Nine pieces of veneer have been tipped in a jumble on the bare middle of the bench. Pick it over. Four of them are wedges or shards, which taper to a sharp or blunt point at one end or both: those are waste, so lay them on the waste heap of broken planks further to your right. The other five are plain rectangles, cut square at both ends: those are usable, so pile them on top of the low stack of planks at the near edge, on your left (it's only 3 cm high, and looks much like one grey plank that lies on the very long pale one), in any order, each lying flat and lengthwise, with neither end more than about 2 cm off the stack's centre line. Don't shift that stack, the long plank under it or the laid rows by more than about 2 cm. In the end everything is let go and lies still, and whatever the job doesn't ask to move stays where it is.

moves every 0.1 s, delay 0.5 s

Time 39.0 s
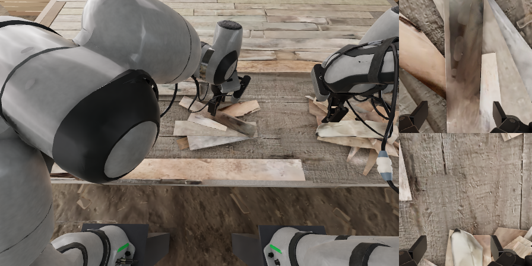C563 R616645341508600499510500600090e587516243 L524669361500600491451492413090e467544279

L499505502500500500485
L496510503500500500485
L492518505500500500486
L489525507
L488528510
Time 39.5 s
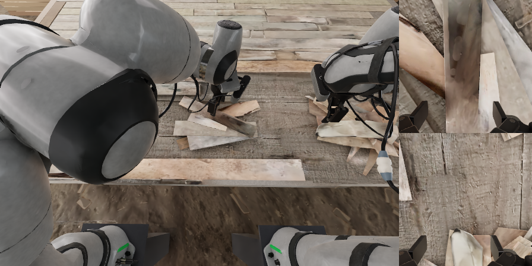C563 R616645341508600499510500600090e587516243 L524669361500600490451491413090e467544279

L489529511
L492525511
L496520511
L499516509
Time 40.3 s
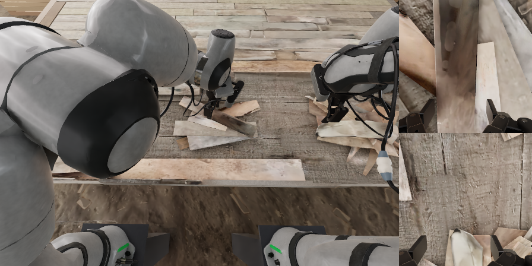C563 R616645341508600499510500600090e587516243 L519676361499599490452491413075e467545281

L503512508
L503511508
L503511508
L503511508
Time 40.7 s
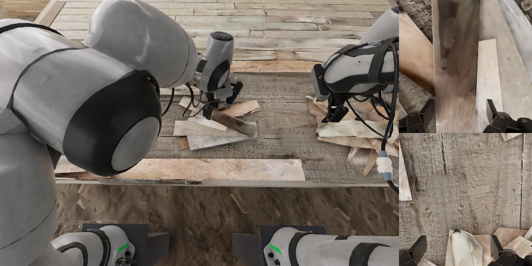C563 R616645341508600499510500600090e587516243 L518678361498599490452491413075e467546281

L503510508
L503509507
L503506506
L504503504
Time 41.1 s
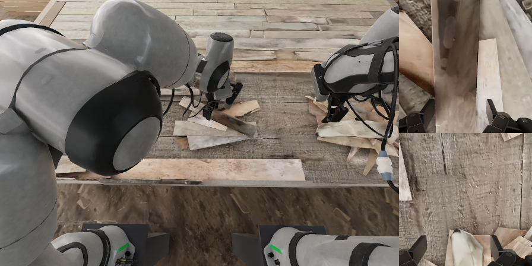C563 R616645341508600499510500600090e587516243 L518678361498600490452491413075e467546282

L504500503
L503499501500500500471
L502498499500500500471
L500498498500500500473
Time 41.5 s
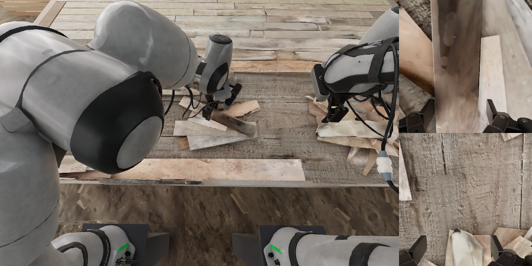C563 R616645341508600499510500600090e587516243 L518681362499600491451491413075e468548282

L499499497500500500488
L498499498500500500488
L498499498500500500488
L498499498
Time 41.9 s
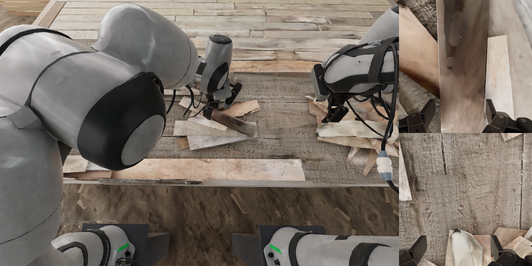C563 R616645341508600499510500600090e587516243 L519681364500600491451492413058e468549283

L498499498
L498499498
L498499498
L498492498
L498486498
L498474498
L498463498
L497463496
L496467495
L494478495
L493488495
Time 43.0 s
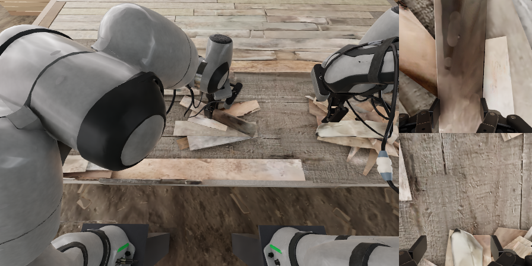C563 R616645341508600499510500600090e587516243 L520680364500600491451493413058e467548283

L493494496
L493496496
L494496497
L495495499
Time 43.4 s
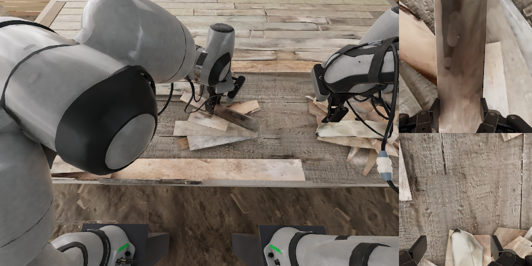C563 R616645341508600499510500600090e587516243 L521671364502600492451493413058e466545281

L496496500
L497497501
L498499501
hold
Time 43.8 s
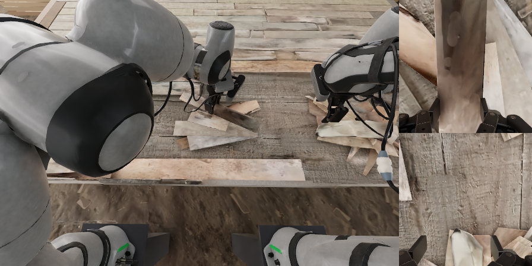C563 R616645341508600499510500600090e587516243 L520671363501600490451492413058e465544280

hold
hold
hold
hold
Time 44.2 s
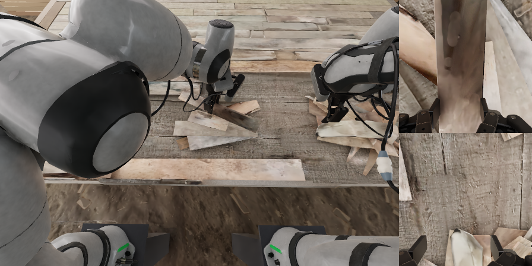C563 R616645341508600499510500600090e587516243 L519669363500600491451492413058e465543280

L501501501
L501501501
L501501501
L501501501
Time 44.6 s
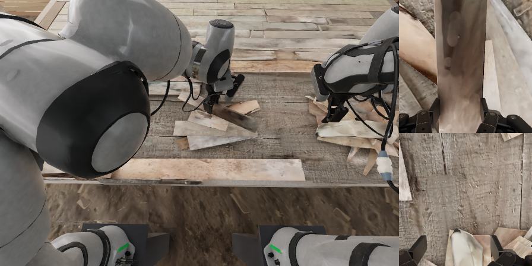C563 R616645341508600499510500600090e587516243 L519669363500600491451492413058e465543280

L501501501
L501501501
L501501501
L501501501
L501501501
L501501501
L501501501
L501493501
L501485501
L491469497
L480454492
L454454481500498501490
L431460470500496500490
L413475460500495500490
L405486454500494499490
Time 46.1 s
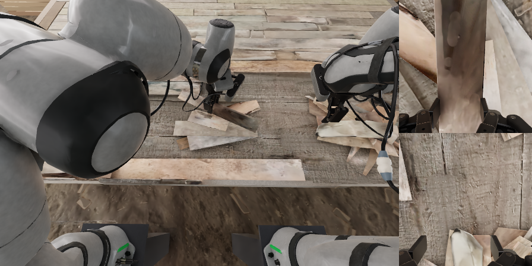C563 R616645341508600499510500600090e587516243 L519668363500600491451492413058e464541278

L405492453501494499490
L408495453501493498490
L412494455502493498490
L414494456503493498490
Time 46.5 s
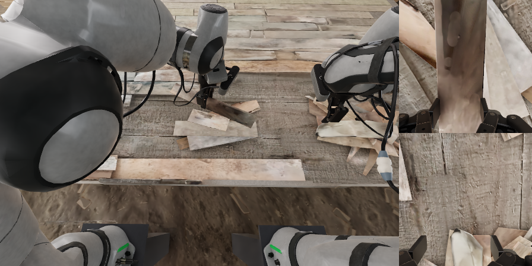C563 R616645341508600499510500600090e587516243 L505657360498600492455492411058e457533273

L415493458503492499490
L415492458503492499490
L416492459504491498490
L417492460504491498490
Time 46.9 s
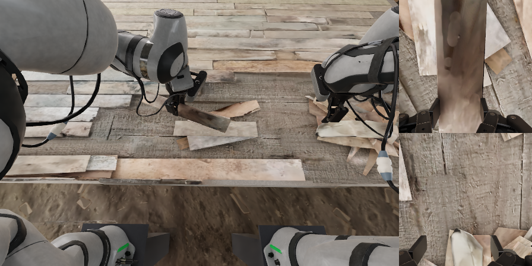C563 R616645341508600499510500600090e587516243 L477657350498600491464491407058e444523262

L417492460504491498490
L418492460504491498490
L419492461505491498490
L420492463505492498490
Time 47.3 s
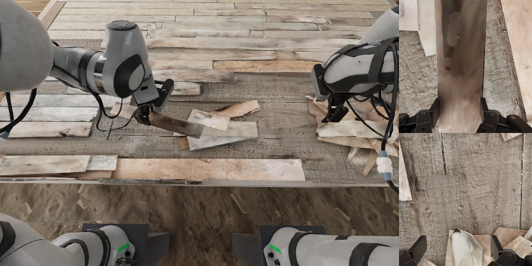C563 R616645341508600499510500600090e587516243 L450657339497600491474491404058e434518252

L421492463505492499490
L422492465505492499490
L422492466505493499490
L422493467505494499490
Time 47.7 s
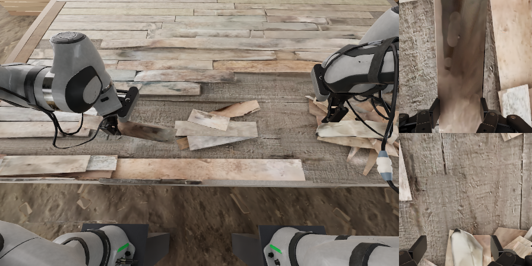C563 R616645341508600499510500600090e587516243 L423657328497600492486492401058e425516242

L421493468504495499490
L421494468504495499490
L422496470504497499490
L420498473504499500490
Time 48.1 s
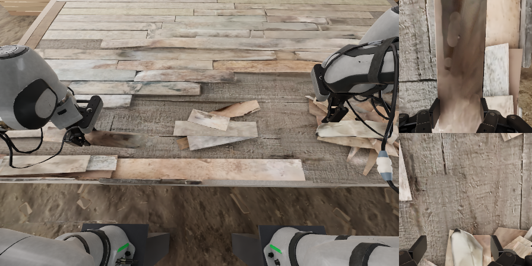C563 R616645341508600499510500600090e587516243 L397657318497600493496493400058e419515233

L429510479
L438523483
L458536492
L471543498498502502490
